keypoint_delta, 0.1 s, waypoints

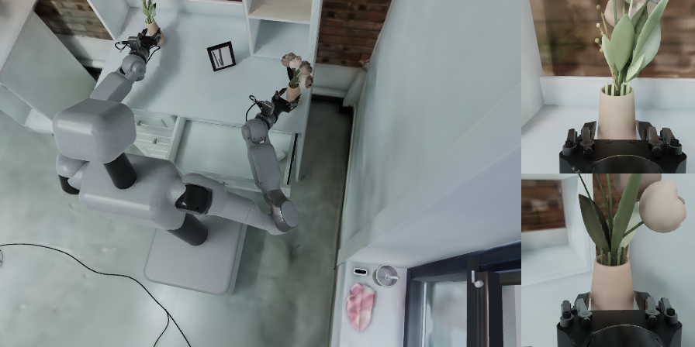R 50 1329 845, 54 32 78, 82 0 -57, 63. L -602 1323 1217, 8 31 95, 100 0 -9, 57. Camera 1764, -7 94 34, 100 7 0

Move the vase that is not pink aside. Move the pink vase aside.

R495497491480501515521501485 L499496490530502497469501502
